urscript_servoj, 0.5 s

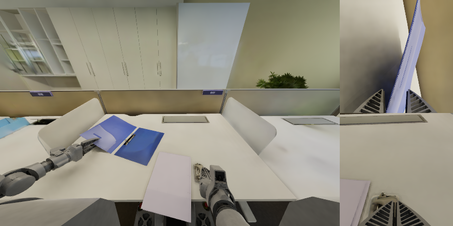R joints -137 -9 -26 -158 -4 -34 -31, 165 -158 60, 81 -11 -57, -13 -99 0, 1. L joints 89 54 -23 -58 -113 51 -23, 378 560 54, 92 -27 -30, 24 -23 94, 30. Base. Camera -122 26 582, 87 0 -50, 0 -100 0
servoj([-2.3844, -0.1530, -0.4622, -2.7571, -0.0721, -0.5866, -0.5358]) # right
rq_move(252) # right
servoj([1.5496, 0.9505, -0.3937, -1.0087, -1.9675, 0.8840, -0.4058]) # left
rq_move(192) # left
set_base([0.000, 0.000, 0.0000])

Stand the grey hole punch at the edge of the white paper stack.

servoj([-2.3802, -0.1539, -0.4594, -2.7626, -0.0694, -0.6004, -0.5278]) # right
rq_move(255) # right
servoj([1.4464, 0.9761, -0.3521, -0.8148, -2.0505, 1.0193, -0.3140]) # left
rq_move(189) # left
set_base([0.000, 0.000, -0.0005])
